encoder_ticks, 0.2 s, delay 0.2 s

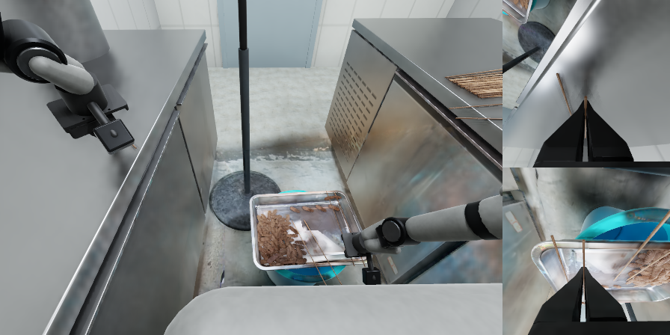R joints -46 42 -100 -70 -81 -6 -15, 391 -264 386, 29 2 -96, -6 100 1, 1. L joints -95 80 -86 -103 -18 -27 -67, 429 346 816, 20 19 -96, -70 71 -1, 1. Torso joints 373. Base. Camera 68 59 1094, 70 -1 -71, -1 -100 0
1520,2530,915,1252,1127,1979,1876,1,964,2959,1070,880,1842,1736,1289,1,373,0,0,2048

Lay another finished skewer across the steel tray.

1520,2529,915,1253,1127,1979,1876,17,964,2959,1069,878,1841,1738,1289,17,373,0,0,2048
